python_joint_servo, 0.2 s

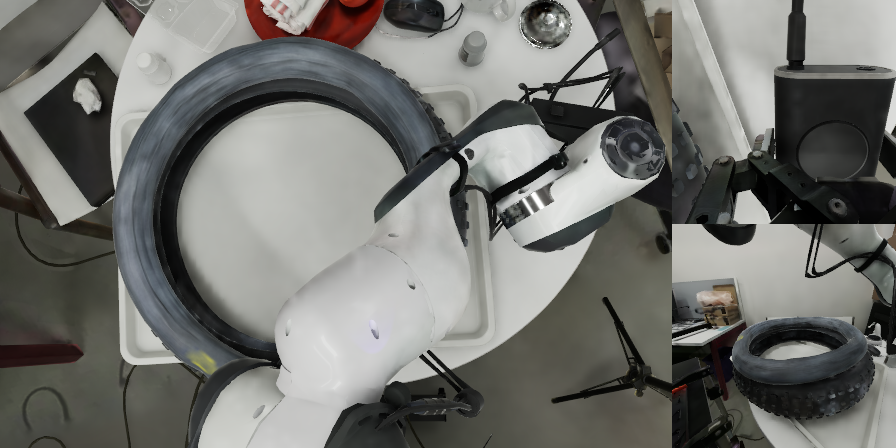R joints 0 68 -44 -80 52 126 133, 590 -385 85, -1 0 -100, -18 -98 0, 80. Camera 459 -137 1045, 9 9 -99, 1 -100 -9
arm.servo_j([-0.006, 1.190, -0.770, -1.396, 0.907, 2.207, 2.329])
arm.gripper.move(0.080)

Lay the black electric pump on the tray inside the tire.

arm.servo_j([0.024, 1.119, -0.812, -1.433, 0.875, 2.165, 2.333])
arm.gripper.move(0.040)
